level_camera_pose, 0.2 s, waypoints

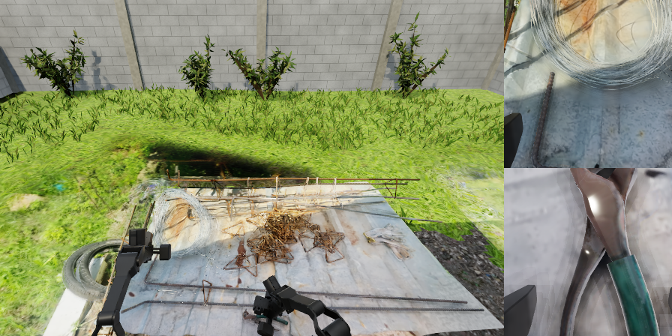R 41 1172 636, -44 89 11, 24 0 97, 69. L -420 916 791, -2 64 77, 100 0 3, 86. Camera 1193, 0 54 84, 100 0 0
R510793409456589511524500597069 L395729448498564577600500503086

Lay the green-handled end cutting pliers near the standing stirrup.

R510793409456589511525500597033
